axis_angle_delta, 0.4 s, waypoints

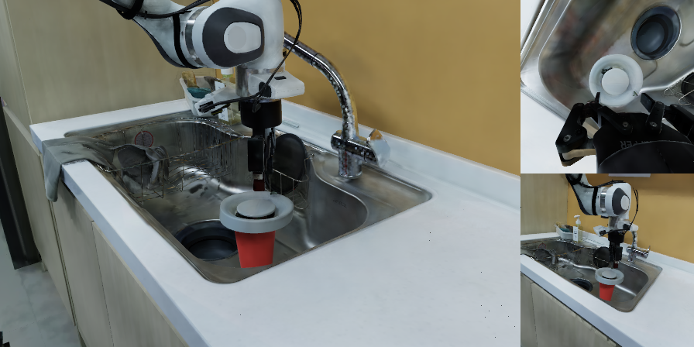R 663 79 306, -2 -8 -100, 73 68 -7, 88. Camera 183 -538 663, 56 73 -40, 79 -61 0

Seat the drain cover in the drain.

position: -1.3 0.7 -1.4; rotation: 0.51 -0.31 0.81 2.5; gripper: 8.8
